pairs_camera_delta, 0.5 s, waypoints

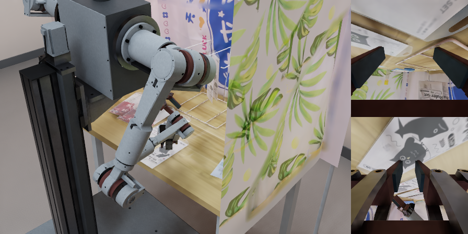R -41 114 1793, -11 36 93, -99 3 -13, 21. L 10 -23 2014, 71 69 15, 26 -45 85, 78. Camera 1104, 0 -84 -55

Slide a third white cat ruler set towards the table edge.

R: position x=-63 y=+7 z=-9 rotation rx=-0.1 ry=+1.5 rz=+2.1 grip=+1 | L: position x=+0 y=+0 z=+0
